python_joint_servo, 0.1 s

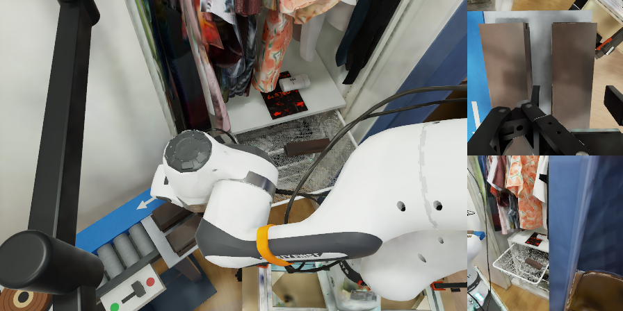R joints 60 -22 21 -152 6 132 -51, 393 -70 234, 1 -2 -100, -59 80 -2, 68. Camera 322 146 968, 1 -45 -89, -100 -2 0
arm.servo_j([1.052, -0.382, 0.362, -2.654, 0.108, 2.307, -0.884])
arm.gripper.move(0.068)

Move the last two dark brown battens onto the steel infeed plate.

arm.servo_j([1.064, -0.434, 0.341, -2.597, 0.132, 2.190, -0.919])
